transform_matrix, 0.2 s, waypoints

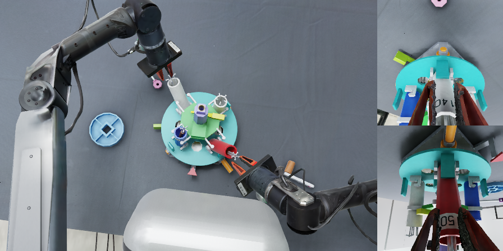R 312 -89 168, 50 49 -71, -69 72 0, 16. L 526 122 160, -19 -18 -97, 69 -72 0, 16. Camera 159 23 1027, 26 3 -96, 10 -99 0
right matrix: -0.515 -0.694 0.503 0.312 -0.494 0.720 0.487 -0.089 -0.700 0.003 -0.714 0.168; gripper: 0.016
left matrix: 0.696 0.693 -0.186 0.526 0.670 -0.721 -0.178 0.122 -0.257 -0.001 -0.966 0.160; gripper: 0.016

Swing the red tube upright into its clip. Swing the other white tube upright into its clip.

right matrix: -0.514 -0.687 0.513 0.318 -0.490 0.727 0.482 -0.076 -0.704 -0.004 -0.710 0.171
left matrix: 0.700 0.690 -0.184 0.518 0.667 -0.724 -0.177 0.112 -0.255 0.001 -0.967 0.161
